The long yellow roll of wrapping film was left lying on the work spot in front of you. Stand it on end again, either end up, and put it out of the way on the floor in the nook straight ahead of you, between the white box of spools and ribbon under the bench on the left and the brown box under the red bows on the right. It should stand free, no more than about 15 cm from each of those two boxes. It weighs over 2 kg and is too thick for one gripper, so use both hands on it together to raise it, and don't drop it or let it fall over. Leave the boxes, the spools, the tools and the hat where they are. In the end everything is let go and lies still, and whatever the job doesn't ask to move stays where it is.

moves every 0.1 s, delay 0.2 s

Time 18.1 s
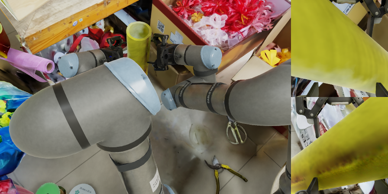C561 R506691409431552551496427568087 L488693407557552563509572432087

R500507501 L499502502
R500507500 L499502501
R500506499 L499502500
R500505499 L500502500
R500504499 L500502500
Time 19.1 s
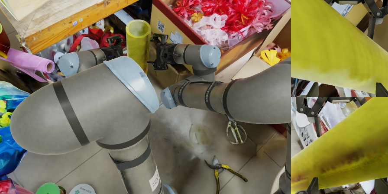C561 R506693409432553550495428569087 L487693408557553563509572432087

R501500499 L499500500
R502499500 L497500499
R504499500 L496500499
R505499500 L495500499
R507498501 L494499499
R507498501 L493499499
R508497501 L492499498
R509496500 L491498498
R513495499 L488497496
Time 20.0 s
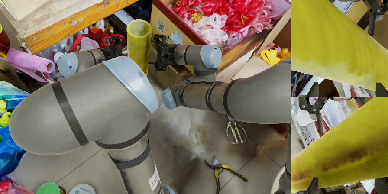C561 R508694409432553550495428570087 L486694408557553563509572431087

R516494497 L485496493
R522491489 L481493484
R527488480 L478491474
R528483466 L480486460
R527479453 L483481448
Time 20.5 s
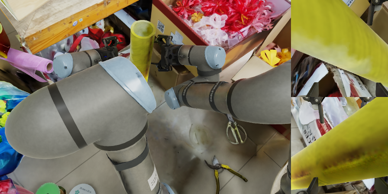C561 R512693407432553550495428570087 L482693406557553563509572431087

R524475444 L488478439
R520473437 L493475433
R515475442 L497477439
R512478449 L499480446
R508484465 L500486462
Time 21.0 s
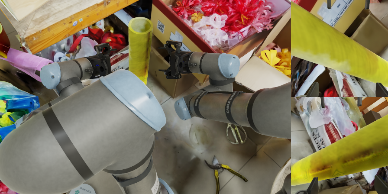C561 R519687392432553550495428570087 L477687389557553563509572431087

R505489478 L501491476
R503493488 L501495487
R502495495 L500498493
R501496499 L500499497
R500498501
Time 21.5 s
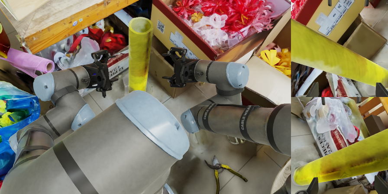C561 R521683383432553550495428569087 L478684380557553563509572431087

R500499502
R500500503
R500501502
R500501502
R500501502
R500502501
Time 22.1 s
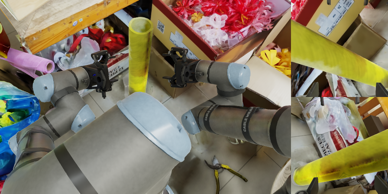C561 R521682383432553551496428569087 L478683380557553563509572432087

hold
hold
hold
hold
hold
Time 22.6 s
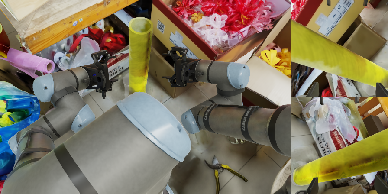C561 R521683383432553551495428569087 L478683380557553563509572432087

hold
hold
hold
hold
hold
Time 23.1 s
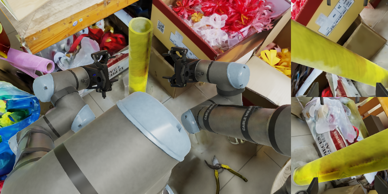C561 R521683383432553550495428569087 L478683380557553563509572432087

hold
hold
hold
hold
hold
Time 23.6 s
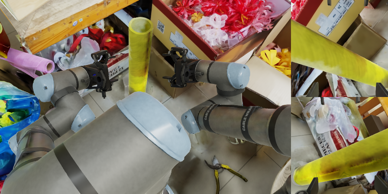C561 R521683383432553550495428569087 L478683380557553563509572432087

done
